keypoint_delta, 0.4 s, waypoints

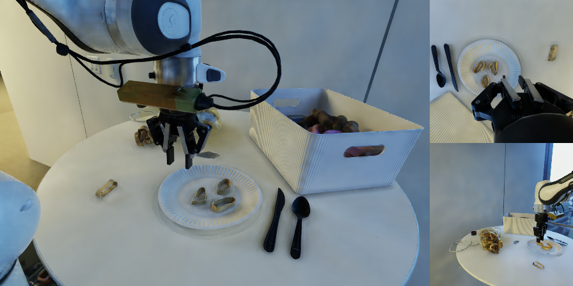R -67 268 456, 1 100 -3, -94 2 34, 40. Camera 346, 2 44 90, 100 -4 0

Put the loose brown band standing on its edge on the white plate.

R346514491490501495498499491
